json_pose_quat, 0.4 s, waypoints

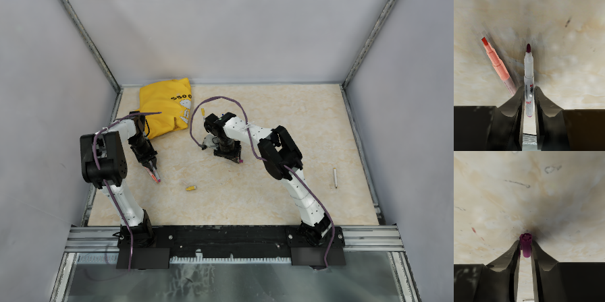R 318 -30 13, -1 -3 -100, 96 -28 0, 12. L 289 324 18, -4 0 -100, 49 -87 -2, 9. Camera -164 -20 961, 48 3 -87, 0 -100 -3
{"right": {"position": [0.318, -0.030, 0.013], "rotation": [0.008, 0.800, 0.600, -0.013], "gripper": 0.012}, "left": {"position": [0.289, 0.324, 0.018], "rotation": [0.003, -0.967, -0.253, 0.022], "gripper": 0.009}}

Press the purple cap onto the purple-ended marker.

{"right": {"position": [0.315, -0.050, 0.098], "rotation": [-0.146, 0.879, 0.454, -0.018], "gripper": 0.000}, "left": {"position": [0.252, 0.184, 0.114], "rotation": [-0.195, -0.969, -0.152, 0.009], "gripper": 0.000}}
